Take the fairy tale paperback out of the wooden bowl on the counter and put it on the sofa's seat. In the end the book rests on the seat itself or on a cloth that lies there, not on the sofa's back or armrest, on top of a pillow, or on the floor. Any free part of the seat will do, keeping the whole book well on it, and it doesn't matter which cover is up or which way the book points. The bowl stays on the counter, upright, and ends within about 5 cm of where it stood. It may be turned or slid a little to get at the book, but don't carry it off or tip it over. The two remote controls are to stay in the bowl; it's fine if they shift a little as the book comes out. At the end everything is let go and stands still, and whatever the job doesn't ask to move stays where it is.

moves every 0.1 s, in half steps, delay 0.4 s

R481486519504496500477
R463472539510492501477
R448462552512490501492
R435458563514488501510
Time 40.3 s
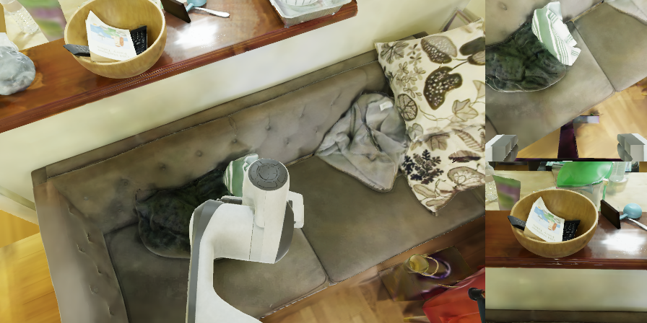C565 R506703300499600496599500487078e493614188

R431458567514488503500
R433462565514490503500
R433462567514490503500
R433462567514490503500
R435464565514490503500
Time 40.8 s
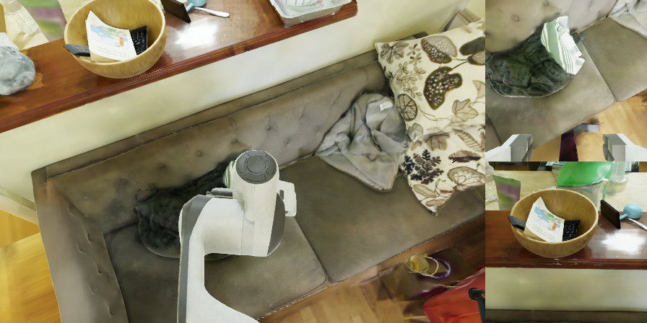C565 R499696307500600503600500494055e493614189

R433462567514490503500
R430462569514490503500
R433462567512490503500
R431462567512490505500
R430462569514490505500
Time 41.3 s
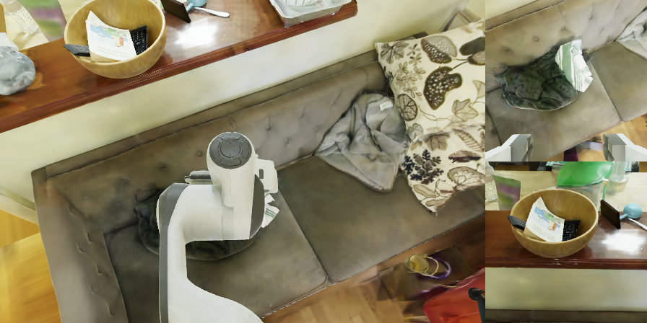C565 R489688318499599513600501502055e494612194

R433462567514492505500
R432462569514490505500
R430462569514490503500
R433462567512490503500
R430462569512490503500
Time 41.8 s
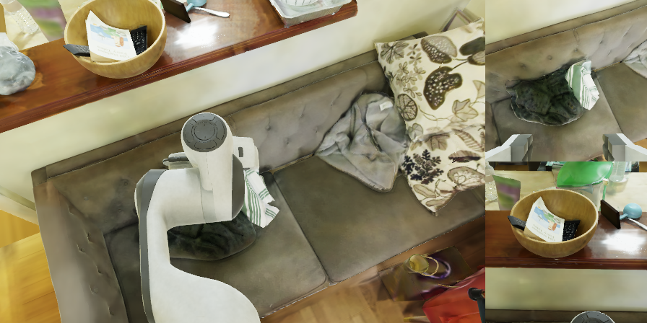C565 R478679329497597523600501510055e494610200

R430462571512490503500
R434462569514490503500
R434462571514490503500
R434462571514490501500
R436462569514490501500
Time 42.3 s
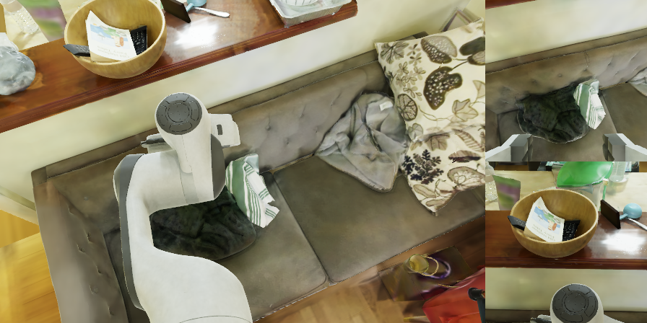C565 R466671340494595531599500517055e493609208

R434462571514488499500
R434460573514488499500
R436462571514488499500
R436462573514488499500
R436462575514488499500
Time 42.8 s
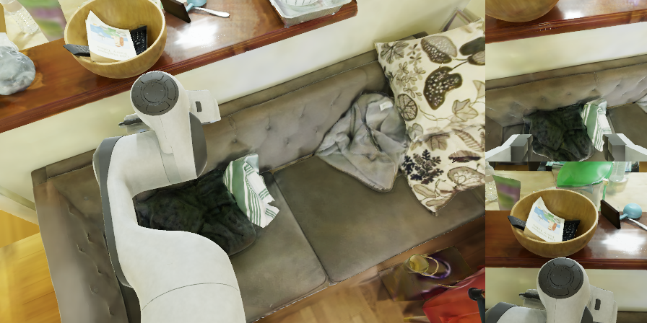C565 R455663351490591539597500524055e492608216

R436462573514488499500
R434462575514488499500
R432462577514488499500
R434464575514490499500
R432468577512492501500
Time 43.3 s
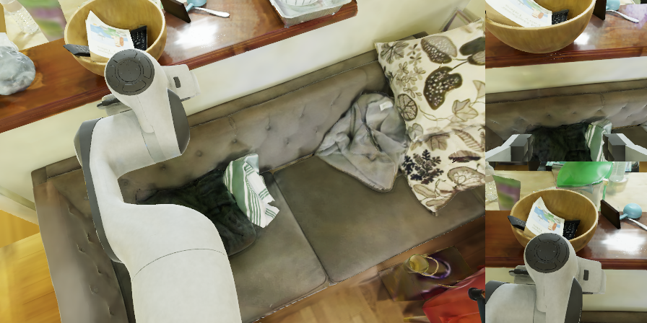C565 R444655362486587547595498531055e491608226

R430470581512492501500
R430474579510494501500
R427476583508496501500
R425480584506496500500
R427484583
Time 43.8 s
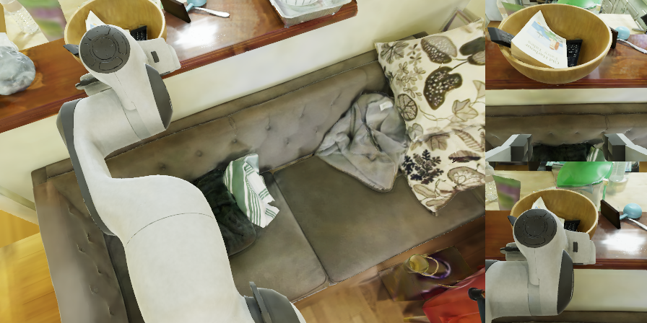C565 R433647373483583553592495538055e489610237

R428488581
R434490577
R440492570
R449494562
R462496549
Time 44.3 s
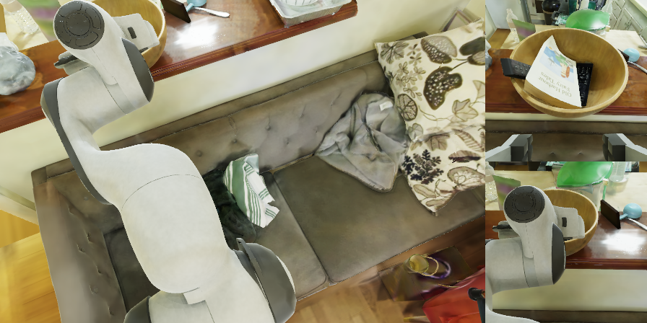C565 R421643385481580556591494541055e485615251

R469498542
R473498534
R476498530
R478498526
R480500525
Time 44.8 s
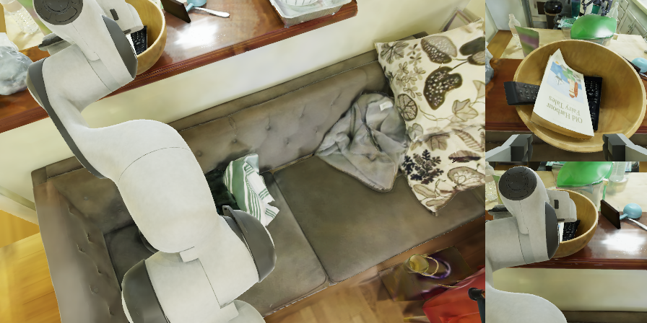C565 R413642394480581556591494541055e481622263

R482500525
R482502523
R486502521
R491504515
R493504511
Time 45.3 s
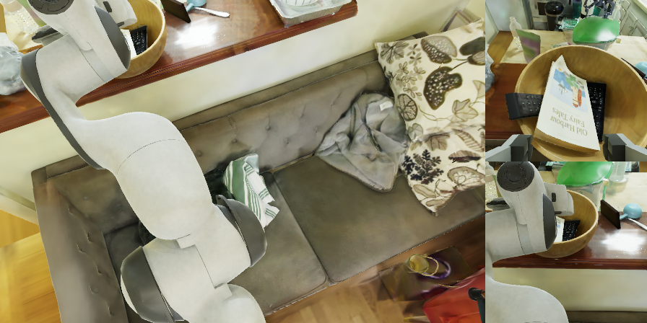C565 R410641398479581555591495542055e479626268

R497504508
R498504506
R500504506
R498504504
R498504504
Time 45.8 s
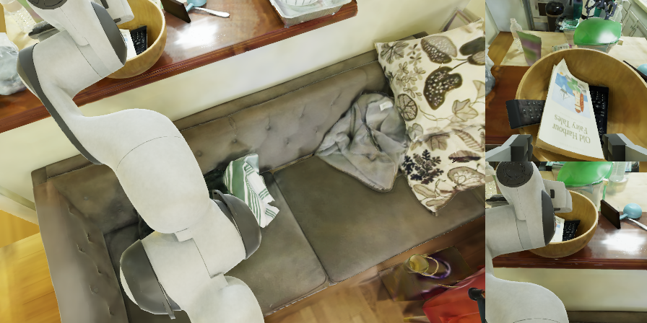C565 R408641399479581555591495542055e477628270

hold
hold
hold
hold
hold
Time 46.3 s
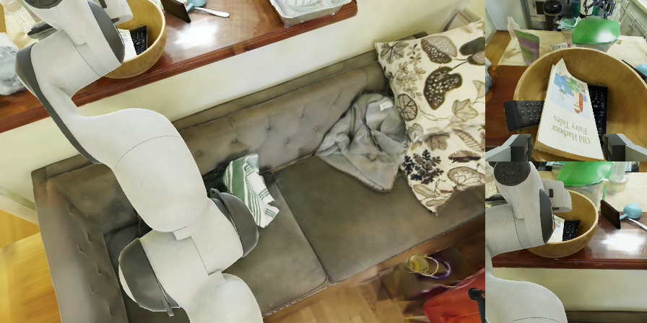C565 R407641400481581555591494540055e476629271

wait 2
R487516507502498496500
R473530516504498494500
R460546523505496490500
R454552528505496492500
R464540527504498494500
R476536528
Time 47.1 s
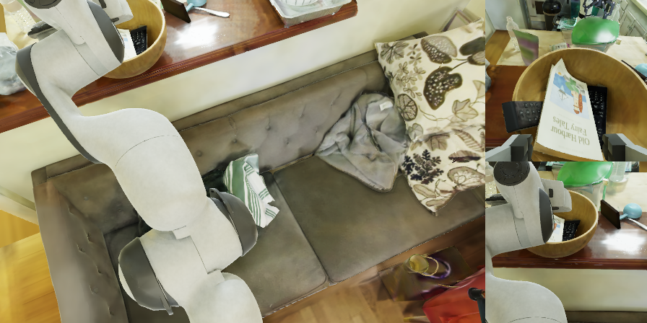C565 R407642401482581556591492540055e475631272

R486528527
R492526523
R492522521
R493516517
R493514511
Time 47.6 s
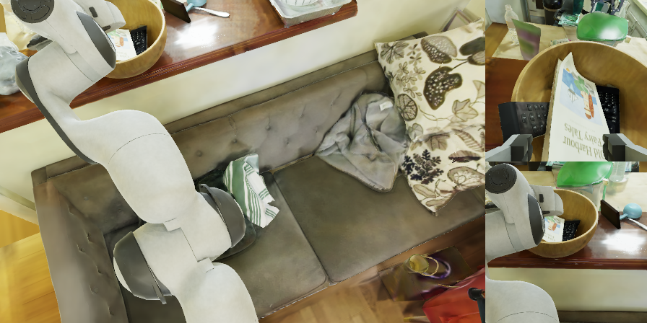C565 R401651404486581556590487541055e471636276

R495512508506498502500
R498514504
R498514502
R500516498
R504516496
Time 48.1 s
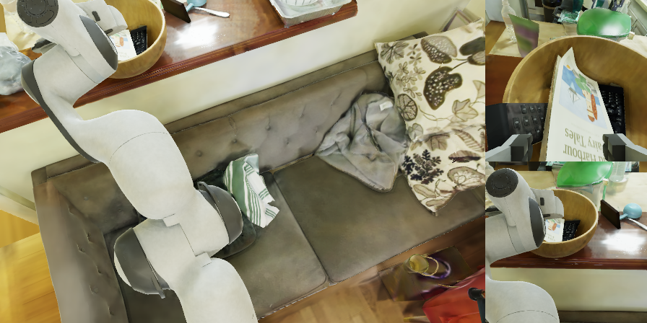C565 R400655406486582556590487541055e470638277

R504512496
R504512494
R504510494
R504510494
R504510494
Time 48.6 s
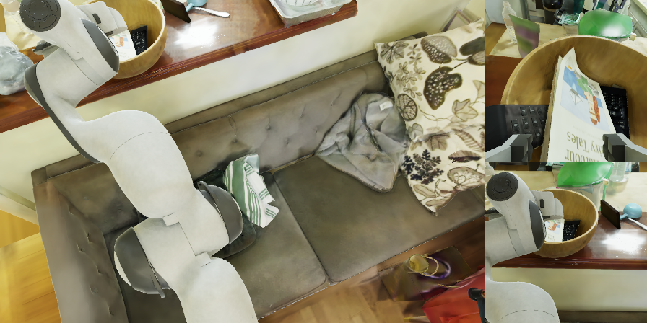C565 R400656406485581557590487541055e470638277

R504510494
R505510492
R507510492
R505510492
R504510494
R502508496
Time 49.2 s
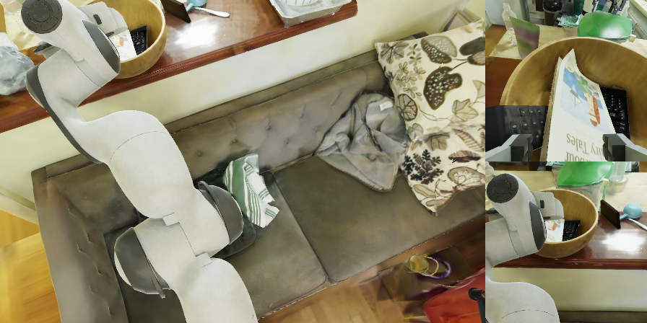C565 R400656406485580559590487541055e471637277

R500506498
hold
hold
R496500502
R496500502
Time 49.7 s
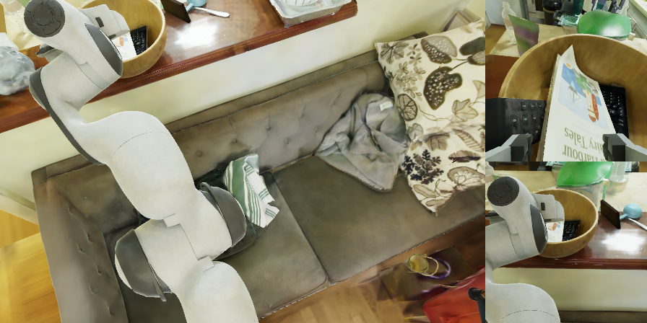C565 R401658405485580558590487541055e472636276

R496500502
R496500502
R496500502
R496500502
R496500502
R496500502
R496500502
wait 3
R504498504
R508498507
R511498507
R513498507
R513496509
R515494509
R515490509
